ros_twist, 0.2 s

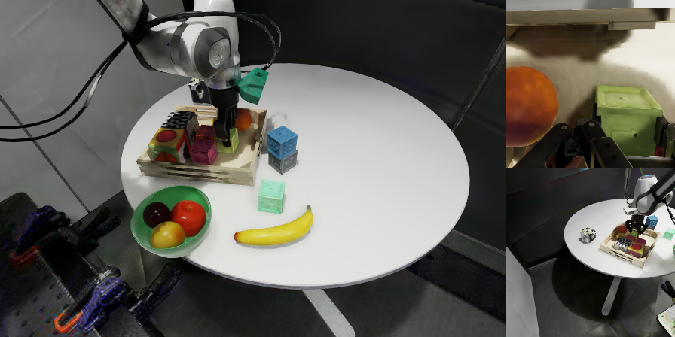R 637 22 40, -1 0 -100, -90 -44 1, 48. Camera 214 -417 498, 55 47 -69, 62 -79 -4

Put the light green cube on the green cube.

twist: {linear: {x: -0.021, y: -0.003, z: 0.153}, angular: {x: 0.00, y: 0.00, z: -0.01}}
gripper: {position: 0.007}
